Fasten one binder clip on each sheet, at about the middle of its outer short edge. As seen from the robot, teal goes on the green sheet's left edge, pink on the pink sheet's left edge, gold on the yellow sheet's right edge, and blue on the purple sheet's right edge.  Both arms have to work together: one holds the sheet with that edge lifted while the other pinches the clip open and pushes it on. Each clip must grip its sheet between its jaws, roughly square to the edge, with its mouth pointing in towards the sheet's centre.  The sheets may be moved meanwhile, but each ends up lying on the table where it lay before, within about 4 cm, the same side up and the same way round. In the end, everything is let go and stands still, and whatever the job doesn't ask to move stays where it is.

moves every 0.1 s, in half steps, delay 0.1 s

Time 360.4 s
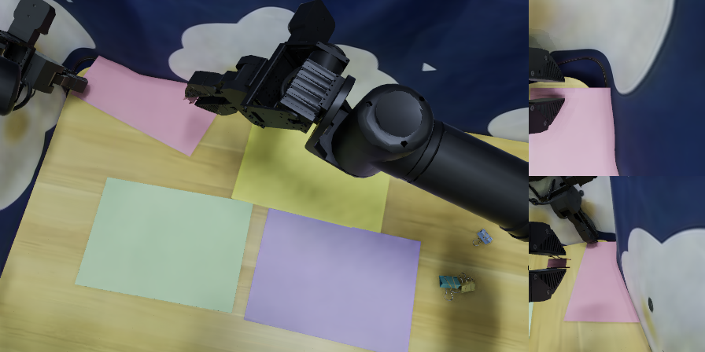C573 R473644330435568535559574467017e585605259 L402692362504593537586515452009e393621260

L502500502500500500492
L500500500500500500492
L500500500500500500492
L505474487497500495492
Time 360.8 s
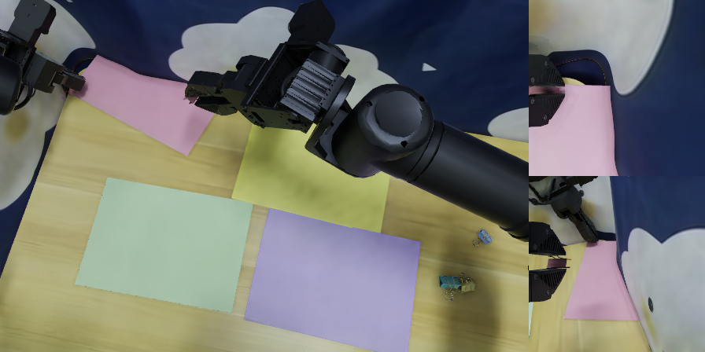C573 R473644330435568535559574467017e585605259 L403691362505593536586514452009e392620260

L509448476494500491492
L509440465496498491492
L514446454498498492492
L509472467
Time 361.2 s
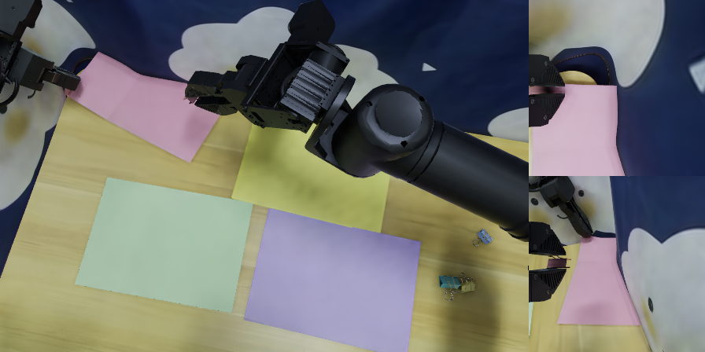C573 R473644330435568535559574467017e585605259 L405681355510594533587508452009e388617257

L511474467499502496492
L516468451496500493492e474484473
L520454451496498493492e474480477
L521448456496500493492
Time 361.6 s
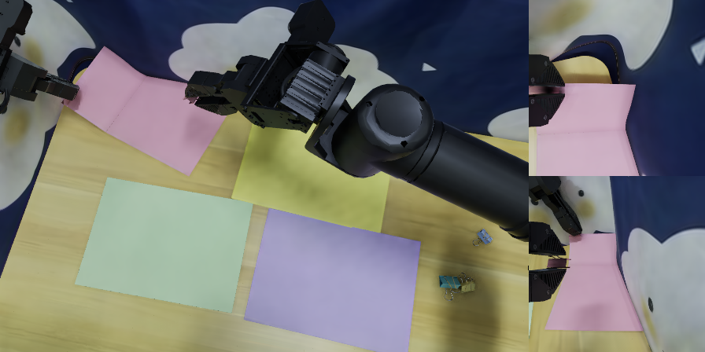C573 R473644330435568535559574467017e585605259 L408675347514594531588503452009e384614253

L525454466496500493492
L531454473496500493492
L532448479496500493492
L535446480496498493492
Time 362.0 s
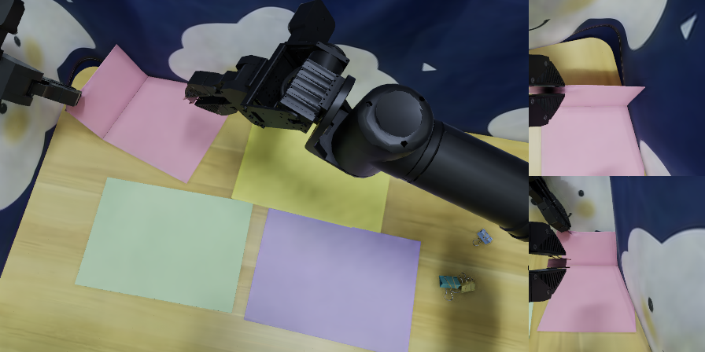C573 R473644330435568535559574467017e585605259 L417664339521594527587494452009e379606252

L538454479496498493492
L542458476494500491492
R493502504 L547466473494500491492
R485506507 L549472473496498493492
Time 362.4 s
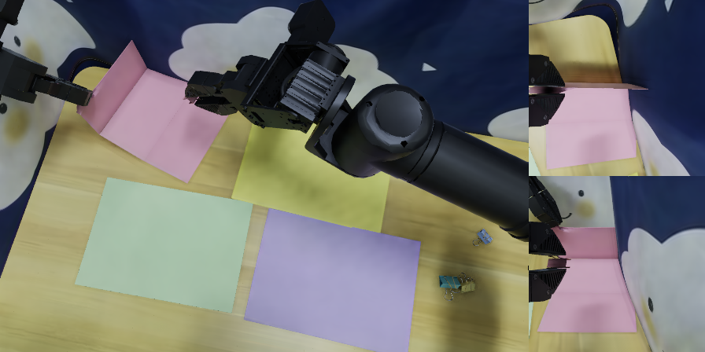C573 R472645330435568535559574467017e584606260 L426656334527593524587487452009e378599253

R477510509 L555482470494500491492
R476512511 L557488471494500489492e490476494
R485508507 L535496482496500493492e488470490
R489506506 L524504480497500497492
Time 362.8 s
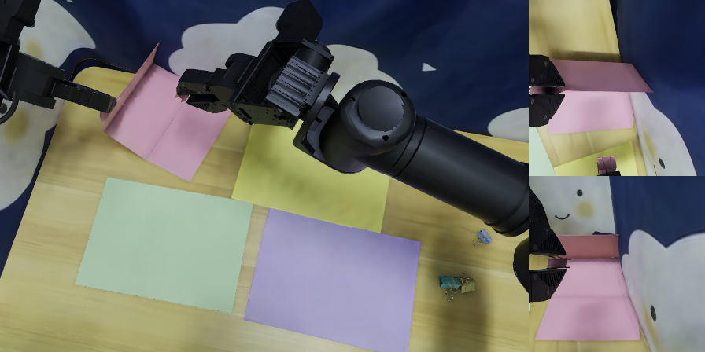C573 R468647332435568534559574467017e580606261 L436653329533592521586480453009e377597253

R488506509 L536504480496500493492
R485506507 L536506478494500493492
R491504504 L519506484
R495502503502500498500 L515506486497500497492e495488497
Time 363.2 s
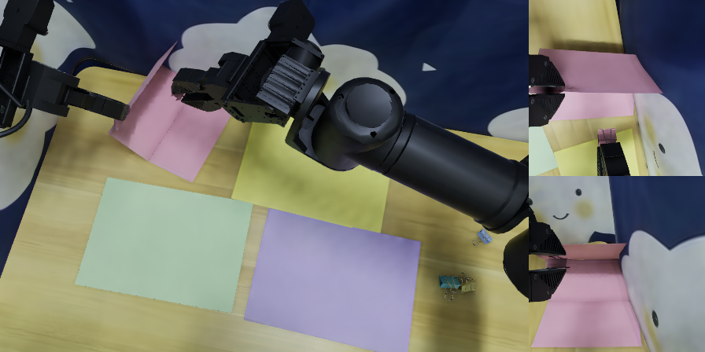C573 R466648333435568534559574467017e578606262 L443653325537591519585475454009e376595251

R495502503 L518508488e495486495
R497502503 L518508488497500497492
R499502504 L514506491
R497500505 L512504491497500497492
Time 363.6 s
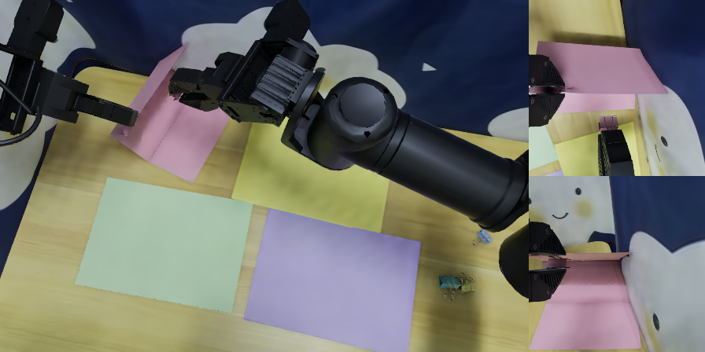C573 R465648333436568535560573467017e577606262 L446654324539590518585473454009e375594251

R497500503 L512506489
R496500501 L512508491
R497502503 L510508492498502498492
L507504494
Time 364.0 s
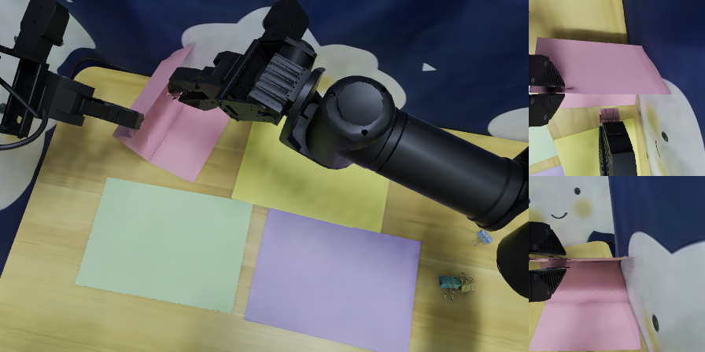C573 R465648334436568535560573467017e576606262 L449655322541590517584471454009e375594251

L502504498
Le498492498
Le497492497
hold
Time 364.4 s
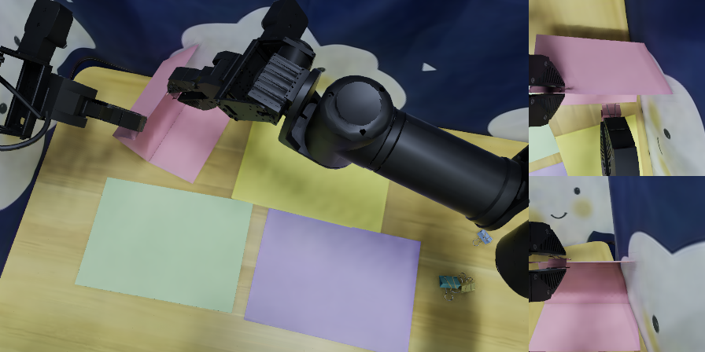C573 R465649334436568535560573467017e576606262 L449656322541590516584470454009e375594251

hold
hold
hold
R495504503
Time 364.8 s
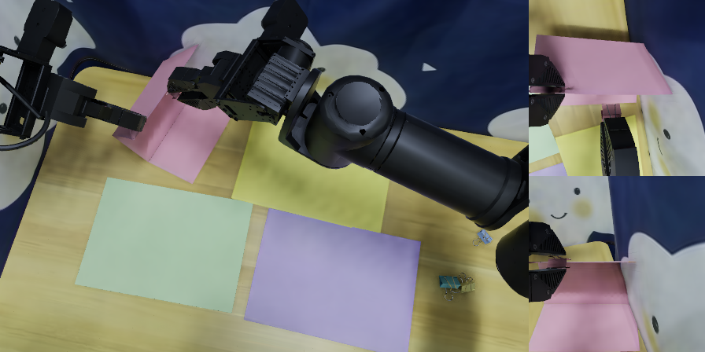C573 R464649334436568535560573468017e575606263 L449656322541590516584471454009e375593251

R489508506
R485514507
R485516507
R487516505
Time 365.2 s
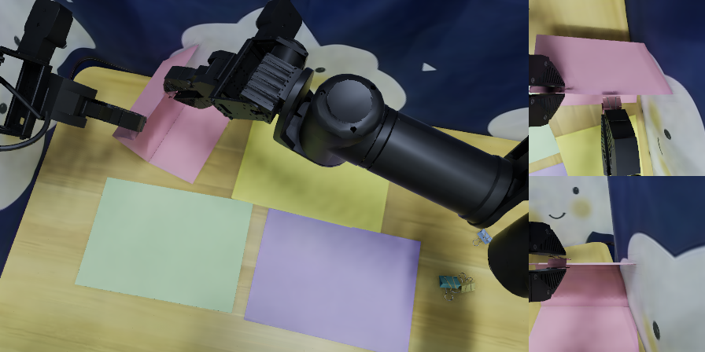C573 R462650336436568535560573468017e573606263 L449656322541590516584470454009e375593251

R489518505
R491516504
R492514502
R494508501498500500519
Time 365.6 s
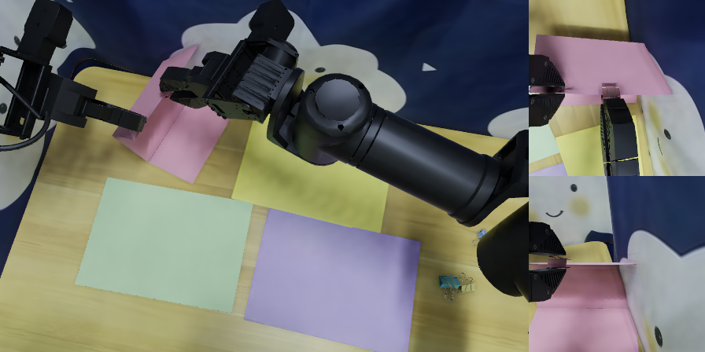C573 R460653337436568535560573468017e571606264 L449656322541590516584470454009e375593251

R498506498498500500519
R500504498498502500515
R500502498498500500506e503490503
R499502496e503490503
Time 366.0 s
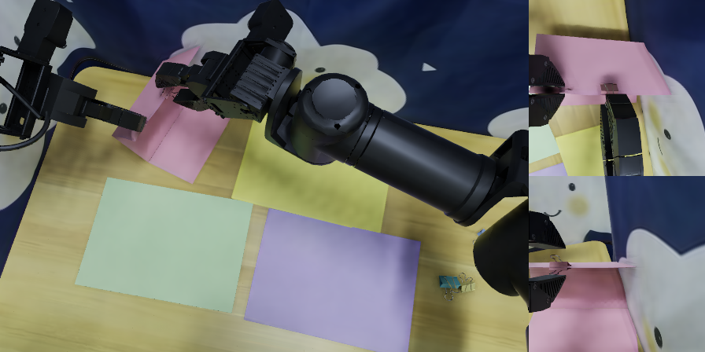C573 R459653337435568534560573467034e571606264 L449656322541590516584471454009e375593251

hold
R517486494 Le497490497
R530470485 Le497488497
R544470478500502500505 L476492511503500505492
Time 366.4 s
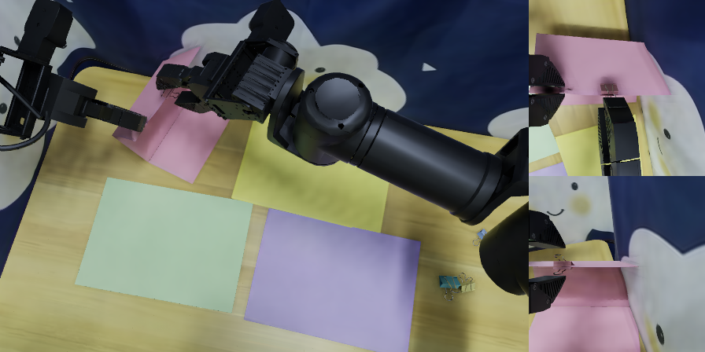C573 R464650335436569535560573467035e575605263 L448656322540590517584471454009e375592251

R554478474500502500505 L454484524506500509492
R563492472495502497500 L442482535506498511492
R565500469493504495500 L441488538506498511492
R565502471492506493500e546512476 L443498537506500511492
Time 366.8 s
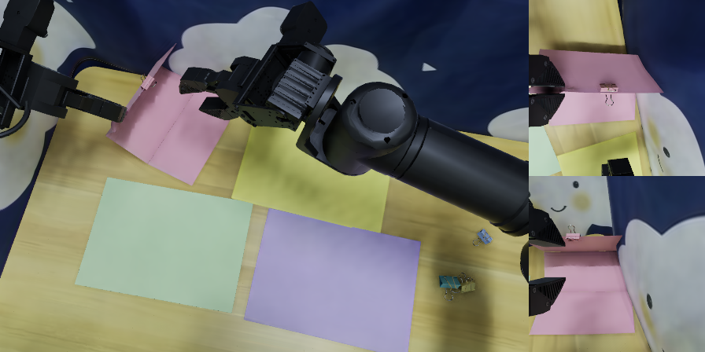C573 R477649330440572535562570464039e586605259 L436654328532592521586481453009e375591251

R565506469490506492500e543514474 L442502535506500511492
R563506470490506494500 L444510533506500509492
R563506470492506493500 L446516532506500507492
R565508469492506493500 L447528528506498509492
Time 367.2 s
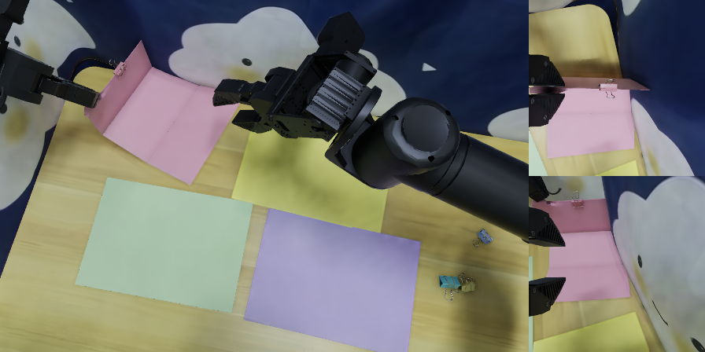C573 R489650325445577533564564458039e593606255 L425656335526593524587488452008e376591252

R565508469492506493500 L448536526506498509492
R567510471490506492500e538510467 L451546521504500509492
R565510469490506492500e533514466 L455550520502502510492
R563510470492506493500 L459556517502502510492
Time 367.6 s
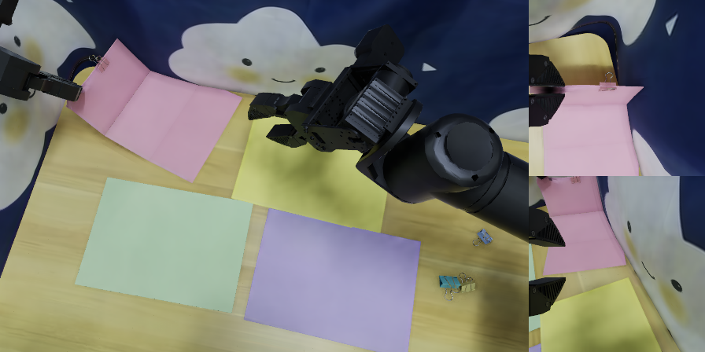C573 R502652319451582531566557451039e602607249 L414664341519594529588497452008e375592251

R563510472492506493500 L463558516504500507492
R565512471490506494500 L465558520502500508492
R565512471490506494500 L463556527502500510492
R565512469492506493500e531504463 L473552537504502507492
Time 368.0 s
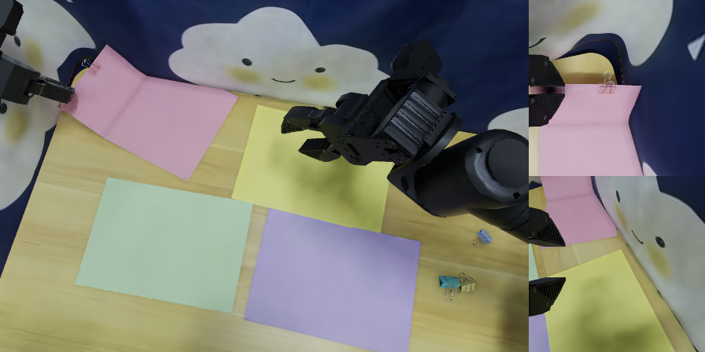C573 R518654313458586528566550444039e609607241 L406676348512594533588505452008e377596253

R563512470492506492500e529506463 L474550539502502508492
R563514470490506494500 L477552536504500507492
R563512472492506493500 L480548537506500509492
R565512469492506492500 L484546520502502510492
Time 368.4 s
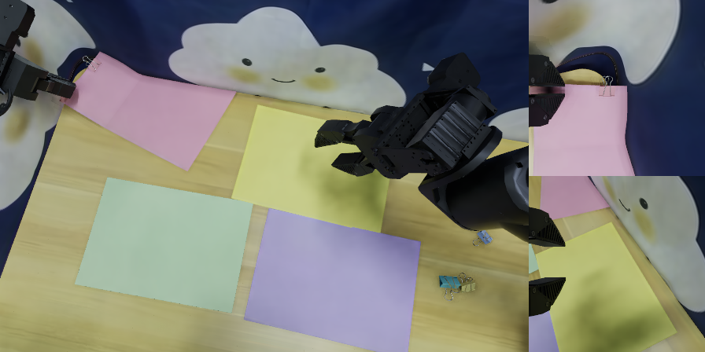C573 R532657308465590526566543439039e616605234 L401686356506593536587513453008e380601256

R563512468490506492500 L497542507502502508492
R563512470490506494500 L500520502501502504520
R565514471490506494500 L501508496500502500520
R565514469490506492500 L500500500500502500517
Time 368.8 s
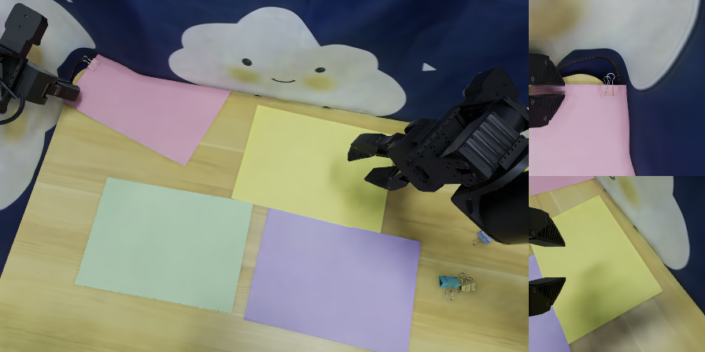C573 R546660302472594521566535433039e621603227 L401690356504593537587515453023e381603257

R563514470492506492500 L500500498500500500507
R563514470492506493500e520492461 L500474490500500500514
R565516469490506494500e518492461 L498450482500502500512
R563516470490508494500 L496434482502502502509
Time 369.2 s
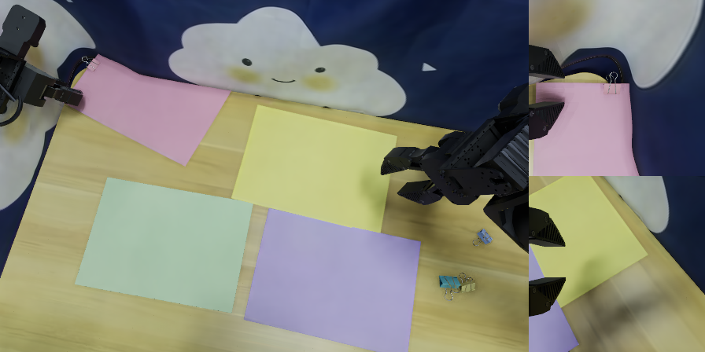C573 R559663297478596518565528429039e625600220 L400684353504593536587514453036e379600255

R563516472490508494500 L500434482
R563516472490506494500 L502460489
R565516471492508492500 L500484502
R567516471492508492500
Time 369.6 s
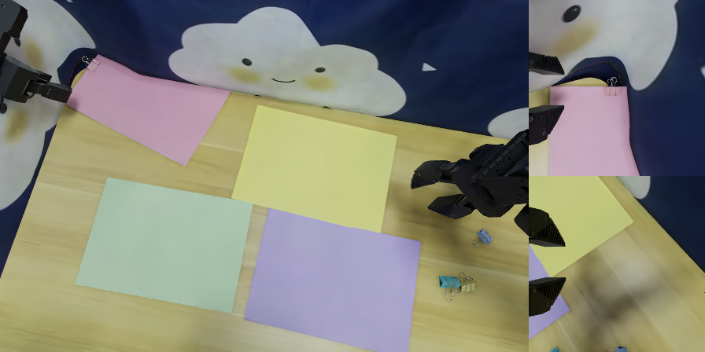C573 R571665292484598514563521425039e628597214 L400678351504593537587515452038e377596253

R565518469490506494500
R565520469490508494500
R565520469490508494500
R563520470490506492500
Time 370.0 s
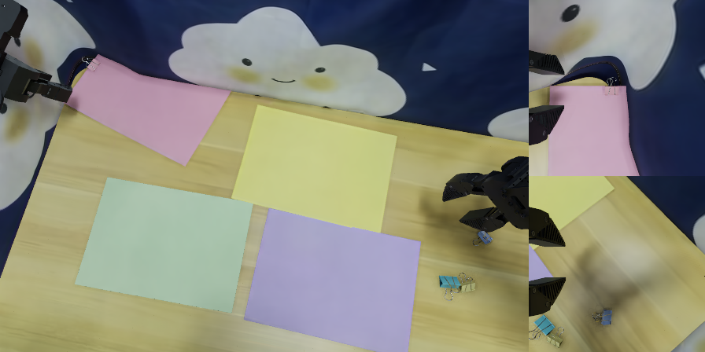C573 R584668287490599509560513421039e630594208 L400678351504593537587515452038e377596253

R563520470490508492500
R536514480493506497500
R533514482493504497500
R533514482493504497500
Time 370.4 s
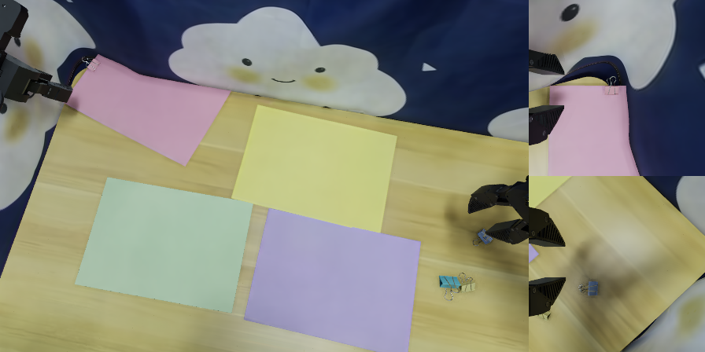C573 R595671283496600504558506419039e631591204 L400678351504593537587515452038e377596253

R537514482495504497500
R524510487
R518510490498504498500
R516512490
